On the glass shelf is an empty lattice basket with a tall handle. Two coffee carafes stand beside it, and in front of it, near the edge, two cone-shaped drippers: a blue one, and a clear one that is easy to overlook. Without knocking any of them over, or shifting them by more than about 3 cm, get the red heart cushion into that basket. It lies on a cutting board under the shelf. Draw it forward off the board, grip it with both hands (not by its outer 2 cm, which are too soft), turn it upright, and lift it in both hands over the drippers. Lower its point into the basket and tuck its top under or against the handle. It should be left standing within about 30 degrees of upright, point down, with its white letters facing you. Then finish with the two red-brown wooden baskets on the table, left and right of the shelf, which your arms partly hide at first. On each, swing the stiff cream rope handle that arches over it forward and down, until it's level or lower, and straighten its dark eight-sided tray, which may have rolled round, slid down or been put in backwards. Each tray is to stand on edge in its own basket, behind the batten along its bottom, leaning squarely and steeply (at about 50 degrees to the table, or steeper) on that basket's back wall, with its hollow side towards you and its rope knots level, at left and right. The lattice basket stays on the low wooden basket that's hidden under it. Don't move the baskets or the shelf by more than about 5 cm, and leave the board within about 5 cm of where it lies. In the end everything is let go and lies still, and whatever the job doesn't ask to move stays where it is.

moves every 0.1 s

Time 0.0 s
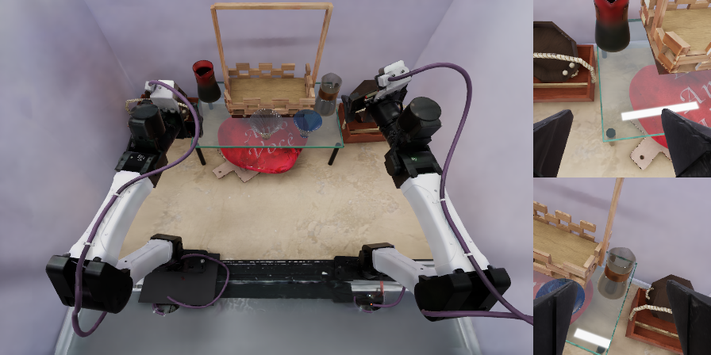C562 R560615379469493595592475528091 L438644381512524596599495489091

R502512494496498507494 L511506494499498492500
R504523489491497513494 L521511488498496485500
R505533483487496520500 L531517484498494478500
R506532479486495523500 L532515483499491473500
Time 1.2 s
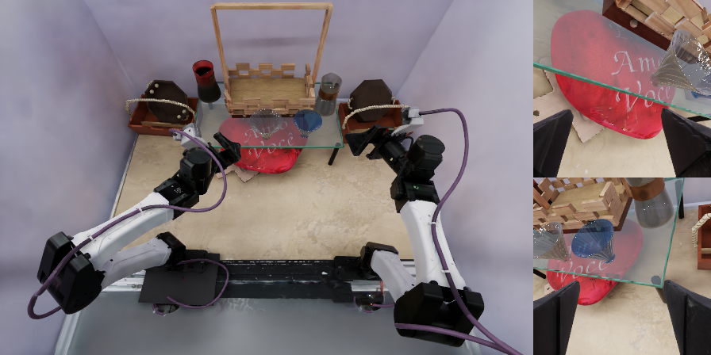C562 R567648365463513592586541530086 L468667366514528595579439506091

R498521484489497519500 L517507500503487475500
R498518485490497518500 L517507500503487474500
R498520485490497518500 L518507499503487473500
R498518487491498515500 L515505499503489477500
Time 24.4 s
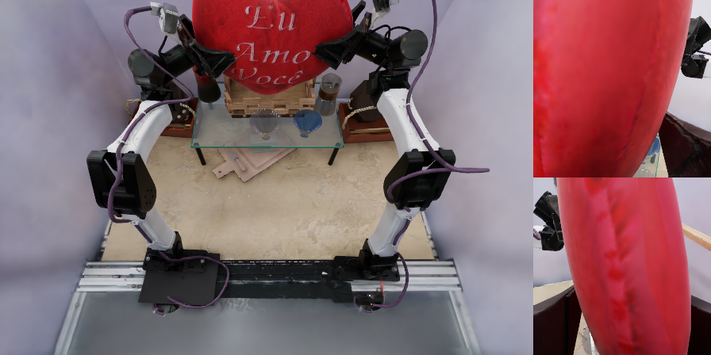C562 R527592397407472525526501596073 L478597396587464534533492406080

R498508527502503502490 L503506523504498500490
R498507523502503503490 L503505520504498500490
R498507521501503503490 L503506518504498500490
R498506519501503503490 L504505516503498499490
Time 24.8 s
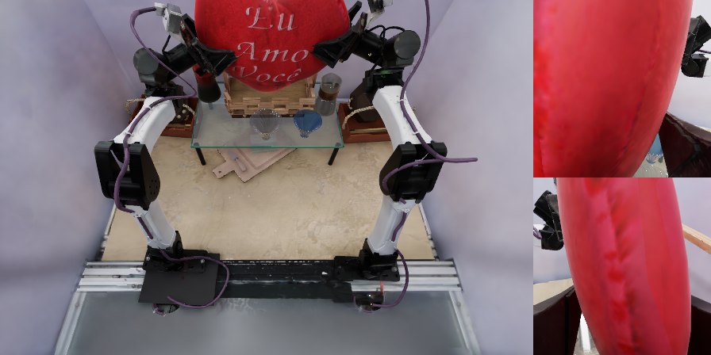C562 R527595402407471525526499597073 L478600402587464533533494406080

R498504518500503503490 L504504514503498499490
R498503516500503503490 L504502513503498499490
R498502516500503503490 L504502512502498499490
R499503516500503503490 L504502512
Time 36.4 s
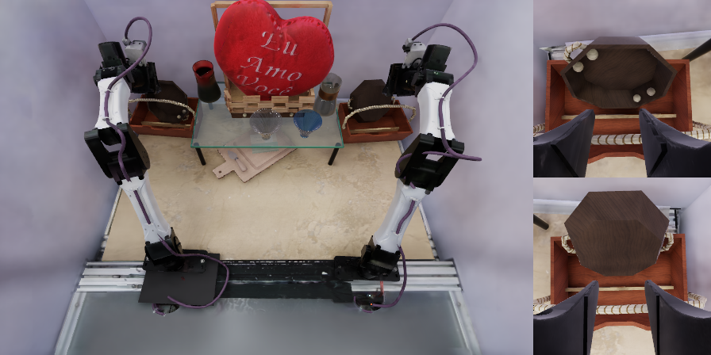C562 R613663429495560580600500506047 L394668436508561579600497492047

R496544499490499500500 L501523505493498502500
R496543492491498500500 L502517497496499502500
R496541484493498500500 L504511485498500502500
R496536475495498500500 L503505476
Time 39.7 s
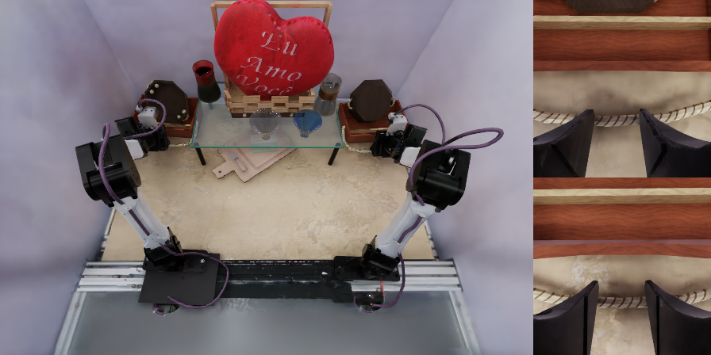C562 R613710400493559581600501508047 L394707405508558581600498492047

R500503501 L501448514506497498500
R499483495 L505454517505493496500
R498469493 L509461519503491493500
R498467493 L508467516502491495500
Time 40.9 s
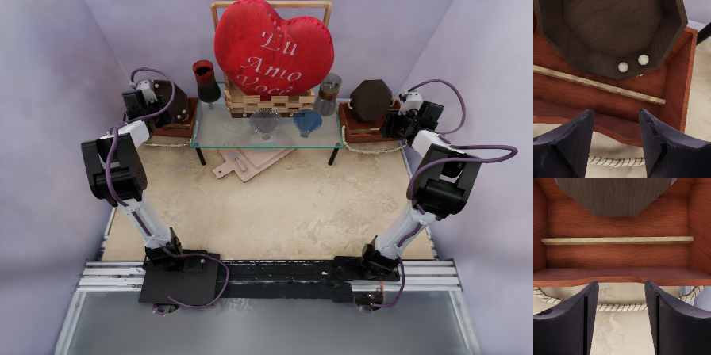C562 R615686406493555584600501508047 L402686420496551586597481516047

R493466519502500501477 L509488523502486492500
R490475525501500502477 L508488524502484492500
R489477533501499502484 L509486528503483491500
R490483541502499502500 L514485530504482490500
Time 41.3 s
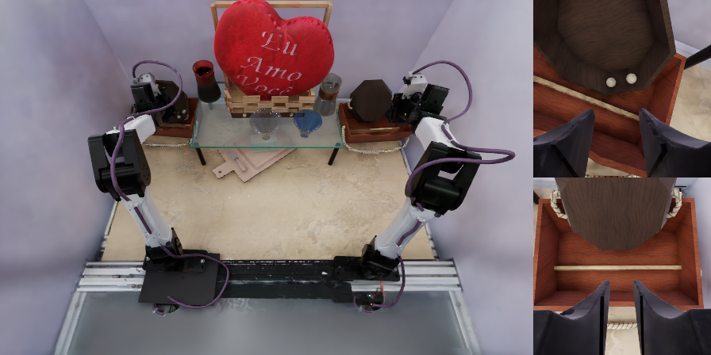C562 R614675416493550586600500508024 L405684427489550586592473527047

R490493542 L514485530505482489500
R491499540499501503500 L511486529505481490500
R491499541 L511487531505480489500
R491497541499501502500 L511488532505480489500
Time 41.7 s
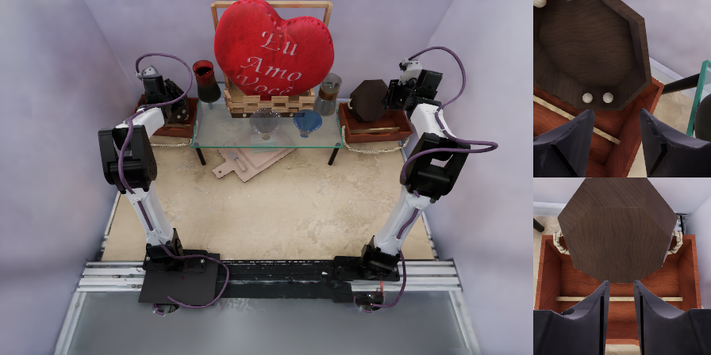C562 R613673428492548587600500509024 L409682434483548586586464537047

R492496538500500502500 L510489530505481490500
R492501535 L504495534504483492500
R492507532 L498502538504484493500
R492511529497501501500 L491507540503488495500
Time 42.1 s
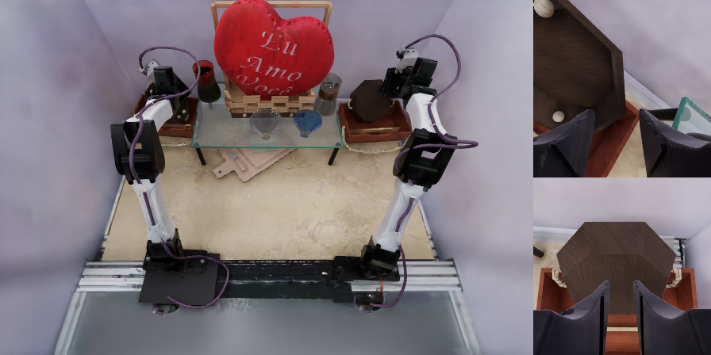C562 R613671442492546589600500509024 L412682447475546585575454547047

R491514526497501501500 L488513536501491497500
R491514520496500501500 L492509522500495499500
R492512517497500502500 L495501511500496500500
R493514511497500501500 L497494503500497501500
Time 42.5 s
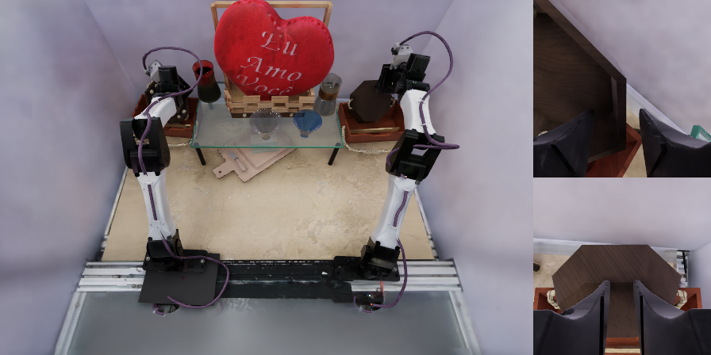C562 R612674449492546588600500509024 L411688453473548584573453550047

R494519505497500501500 L497489503502497501500
R493523500497500501500 L497488504502497501500
R493525498 L497488504502497501500
R493522491 L497489504502497501500
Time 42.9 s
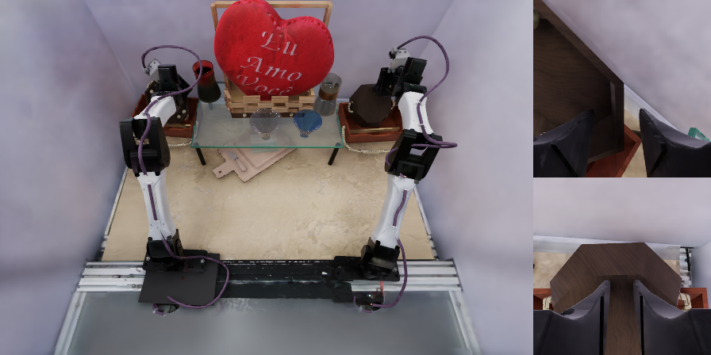C562 R612678450492548588600501508024 L411686453472547584573453550047

R494507485 L498494502
R495491475
R496486466 L500503499
R498484462 L501503499
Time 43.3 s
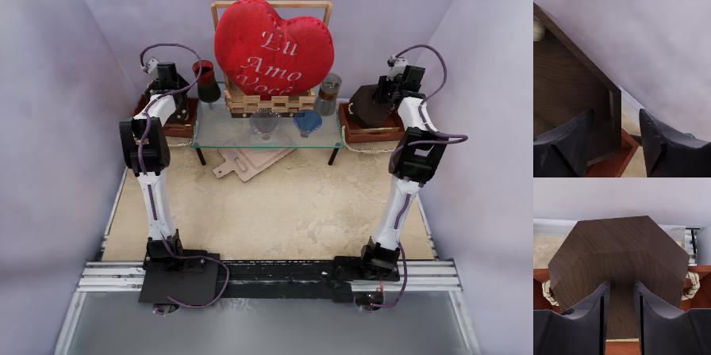C562 R611684442493552585600502507024 L409684454470546584572453552047

R499480463503499500500 L501502500
R500474464506498499500
R504468464508499499500
R505468465509498498500
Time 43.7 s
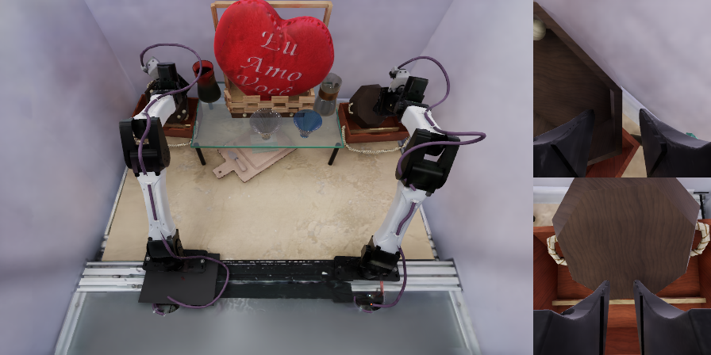C562 R611685428493555583600505506024 L409684454470546584572453552047

R504472466509498497500
R502480466509497497500
R501487466508497497500
R501492466507497498500
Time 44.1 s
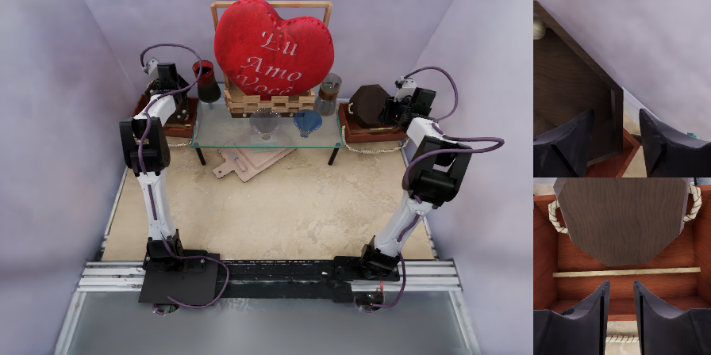C562 R612685416493554584600505505024 L409685454470546583572453552047

R502492468507497498500
R502493469508497497500
R501494469508496497500
R501497469508496497500
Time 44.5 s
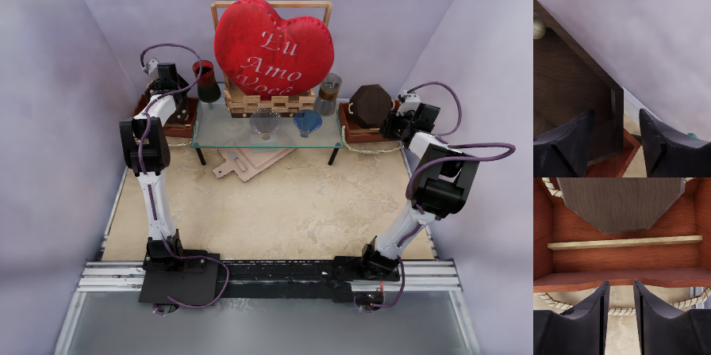C562 R613689405493554584600505505024 L409685454470546583572453552047

R501498471507496497500
R501498472507497497500
R500497473507497497500
R499477482504496497522
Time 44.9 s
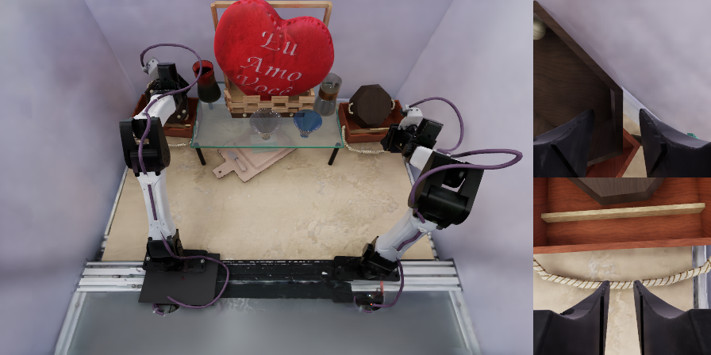C562 R614694394493553584600505505027 L409685454470546583572453552047

R499460491502496496522
R498457499502496496516
R497456503501496497500
R496465503498497499500
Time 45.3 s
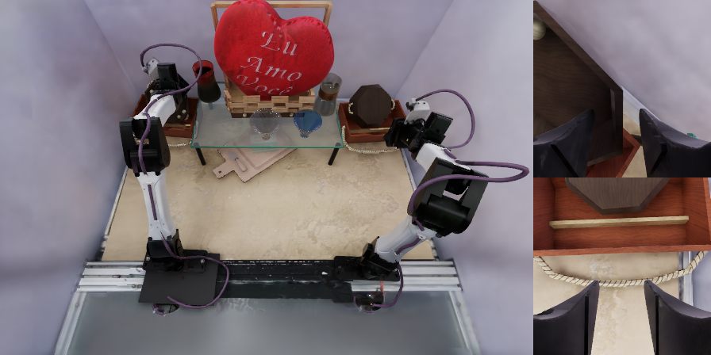C562 R615683395494552585600502506046 L409685454470546583572453552047

R496473502496498500500
R495476502496498500500
R494482500496498500500
R493486499496498499500
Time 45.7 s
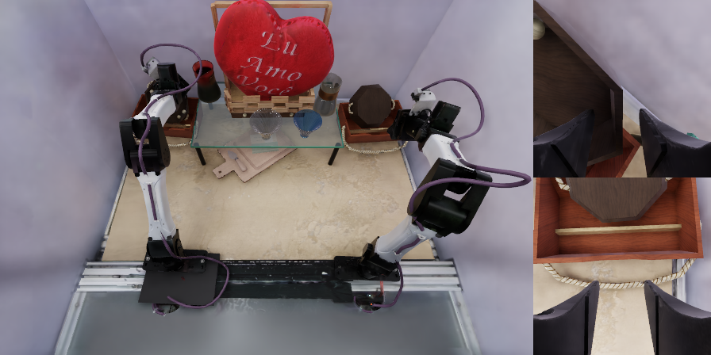C562 R616677396494554584600503506046 L409685454470546584572453552047

R493488500496498499500
R494488501497498499500
R494487502498498499500
R495488502498498499500
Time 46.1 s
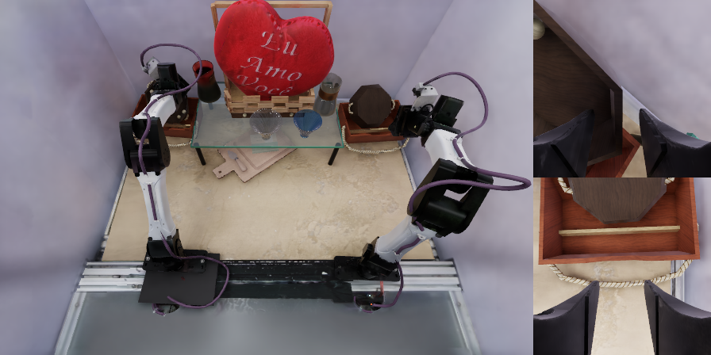C562 R616673396494555583600503506046 L410685454470546584572453552047

R494492501498498499500
R494495501498498499500
R495498501498498499500
R495499501
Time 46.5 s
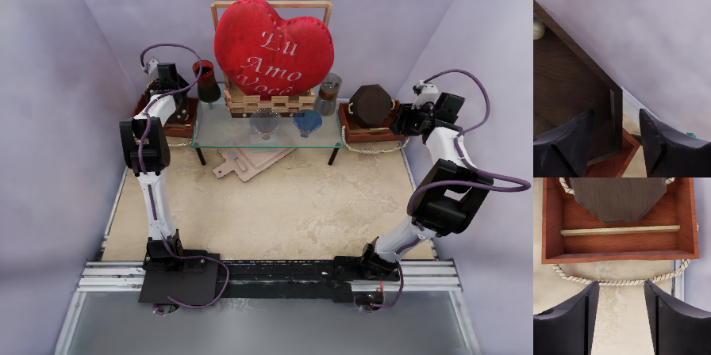C562 R615672396494556582600503506046 L410685454470546584572453552047

R496498502
R496498502
R496499502
R497500501
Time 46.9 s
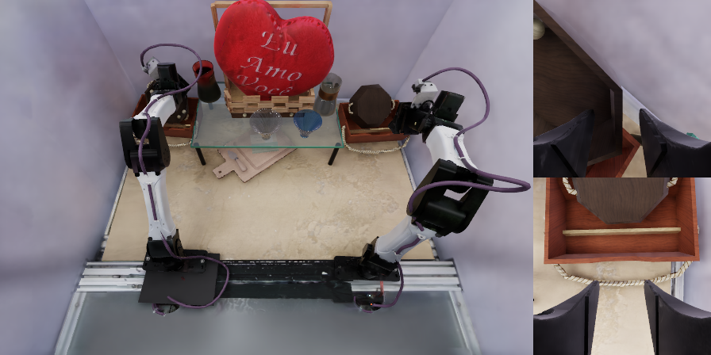C562 R614671397493557582600502507046 L410685454470546584572453552047

R499502500
hold
hold
hold
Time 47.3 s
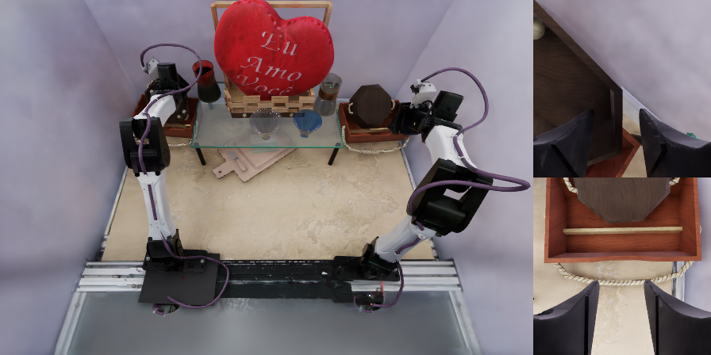C562 R614672397493557582600502508046 L410685454470546584572453552047

hold
hold
R499500515502500500478
R498501530503500500478
R497501542504500500484
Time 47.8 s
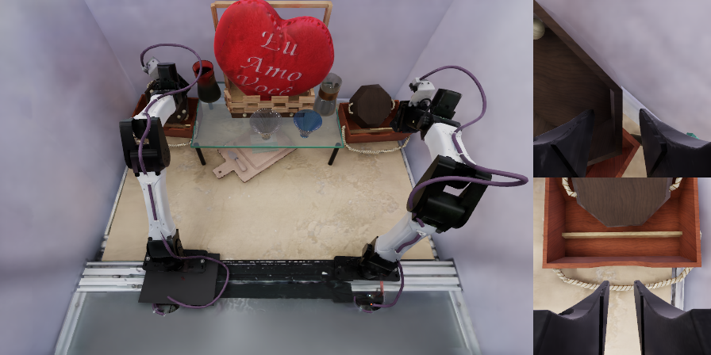C562 R614672399493557582600501508025 L410685454470546584572453552047

R496500548505500500500
R497497548506501500500
R499494547506502500500
R500493548507502500500
